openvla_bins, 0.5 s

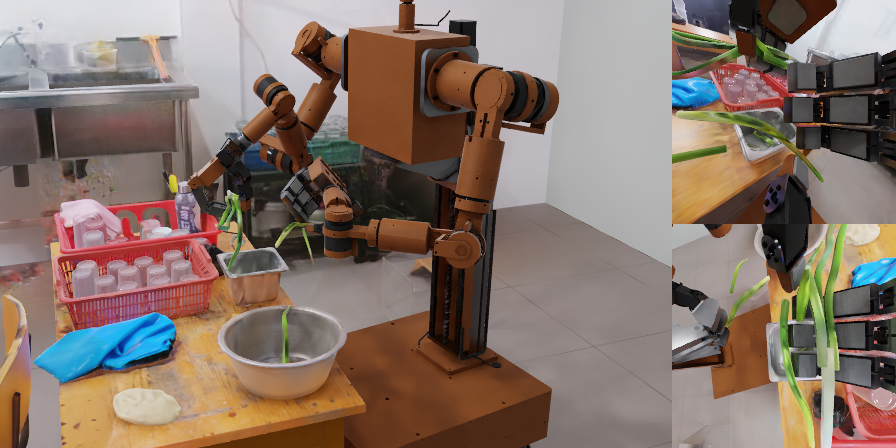R -236 -29 1991, 75 66 6, 46 -46 -76, 12, tips -135 -60 124, -114 -76 115, -88 -100 114, -68 -127 103. L -85 1 2065, -66 75 9, -65 -62 44, 4, tips -136 69 119, -117 88 115, -76 96 106, -54 121 96. Base. Camera 913, 0 -94 -34

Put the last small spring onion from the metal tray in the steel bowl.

128 128 128 128 128 128 24 128 128 128 128 128 128 128 128 128 128 128 128 150 147 37 147 86 119 5 128 128 128 128 128 128 128 128 128 128 128 128 128 128 128
